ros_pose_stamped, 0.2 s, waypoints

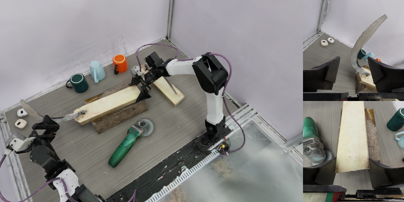R 388 -86 118, 11 92 -39, 99 -11 2, 84. L 383 352 242, 99 9 8, 3 -81 58, 83. Camera -163 177 969, 45 -31 -84, -56 -83 0
right_pose: {position: {x: 0.3876, y: -0.0861, z: 0.1184}, orientation: {x: -0.617, y: -0.558, z: -0.420, w: 0.362}}
right_gripper: {position: 0.0841}
left_pose: {position: {x: 0.3828, y: 0.3519, z: 0.2425}, orientation: {x: 0.636, y: 0.236, z: 0.709, w: 0.192}}
left_gripper: {position: 0.0830}

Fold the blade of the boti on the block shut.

right_pose: {position: {x: 0.3875, y: -0.0859, z: 0.1186}, orientation: {x: -0.618, y: -0.557, z: -0.419, w: 0.363}}
right_gripper: {position: 0.0617}
left_pose: {position: {x: 0.3733, y: 0.3239, z: 0.2031}, orientation: {x: 0.695, y: 0.208, z: 0.647, w: 0.236}}
left_gripper: {position: 0.0820}
